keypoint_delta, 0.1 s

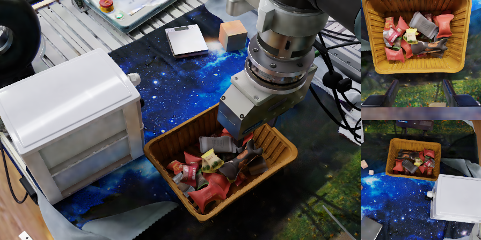R 137 525 380, 0 100 0, 83 0 56, 69. Camera 724, 1 79 61, 100 -1 0

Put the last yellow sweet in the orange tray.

done
